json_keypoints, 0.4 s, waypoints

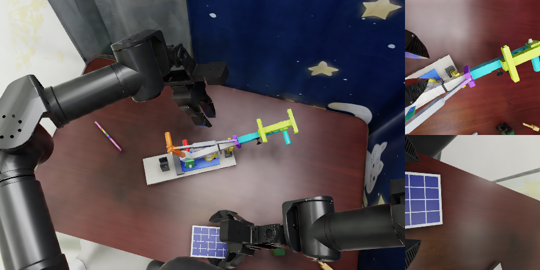R 193 11 43, -20 69 -70, 98 20 -8, 94. L 499 91 154, -17 -47 -86, -99 6 16, 28. Camera 148 14 969, 35 9 -93, 26 -97 0
{"right": {"points": [216.2, -71.3, 126.8, 137.1, -0.4, 47.1, 248.2, 22.2, 38.1]}, "left": {"points": [519.2, 147.8, 257.9, 474.9, 92.3, 158.1, 522.6, 89.5, 150.3]}}

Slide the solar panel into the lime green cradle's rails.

{"right": {"points": [206.8, -42.7, 96.9, 127.4, 27.9, 17.2, 238.6, 50.8, 8.0]}, "left": {"points": [518.5, 148.1, 257.7, 475.1, 92.5, 157.6, 523.1, 89.8, 150.1]}}
